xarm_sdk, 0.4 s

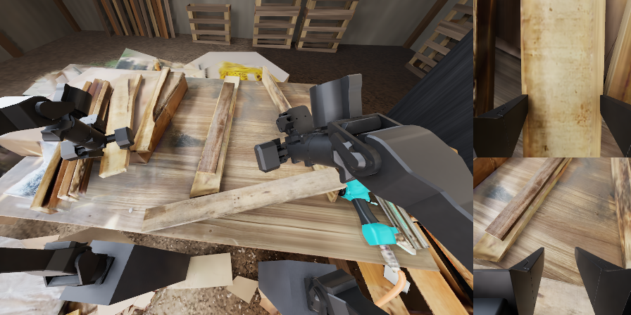R 316 -181 229, 63 31 -72, 44 -90 0, 35. L 337 376 124, 31 14 -94, 44 -90 1, 70. Camera 49 -88 536, 58 5 -81, 9 -100 0
right.set_servo_cartesian([316.4, -180.8, 228.8, 179.9, -44.1, 26.2])
right.set_gripper_position(347)
left.set_servo_cartesian([337.1, 376.3, 123.5, 179.5, -19.9, 26.1])
left.set_gripper_position(692)

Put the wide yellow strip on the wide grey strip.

right.set_servo_cartesian([316.5, -180.7, 229.0, 179.9, -44.1, 26.1])
right.set_gripper_position(351)
left.set_servo_cartesian([336.7, 375.9, 151.6, 179.0, -34.2, 26.4])
left.set_gripper_position(292)
